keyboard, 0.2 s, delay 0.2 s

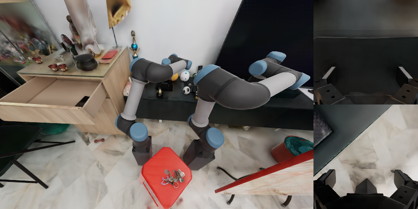R 694 522 609, 1 100 2, 70 1 -72, 85. L 92 670 900, 3 98 21, 99 0 -14, 85. Camera 1277, 1 73 68, 100 -1 0

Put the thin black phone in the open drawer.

L> f2
